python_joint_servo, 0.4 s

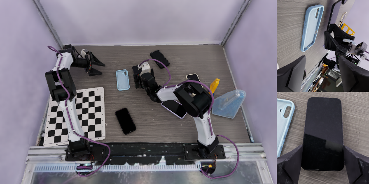R joints 42 121 64 32 22 9, 440 5 39, 88 27 -39, 30 -95 1, 72. L joints 12 138 116 -59 59 -21, 478 249 100, 25 -82 -51, 33 -42 84, 60. Camera -162 16 953, 48 1 -87, -1 -100 -2
right.servo_j([0.726, 2.111, 1.110, 0.567, 0.389, 0.150])
right.gripper.move(0.072)
left.servo_j([0.210, 2.416, 2.019, -1.023, 1.032, -0.368])
left.gripper.move(0.060)

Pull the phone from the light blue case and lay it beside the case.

right.servo_j([0.721, 2.117, 1.104, 0.613, 0.394, 0.147])
right.gripper.move(0.058)
left.servo_j([0.210, 2.416, 2.019, -1.019, 1.032, -0.368])
